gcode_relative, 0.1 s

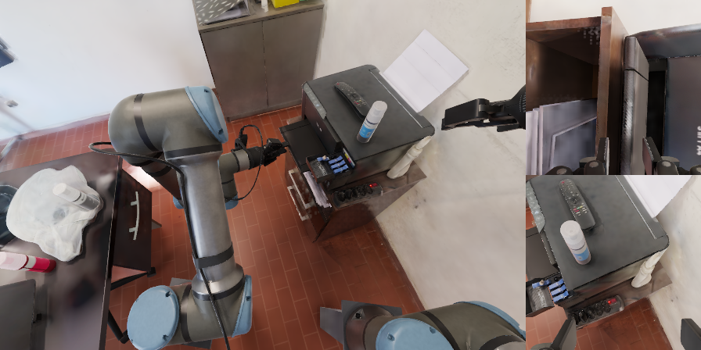R 379 -320 433, 49 0 -87, 1 -100 1, 87. L 586 23 44, 57 -77 -28, 17 -22 96, 32. Camera 70 2 766, 47 11 -88, 12 -99 -6

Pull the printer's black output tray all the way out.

T2 G91 G1 X-5.5 Y11.7 Z7.2 A0.0 B0.0 C0.0 S32.3
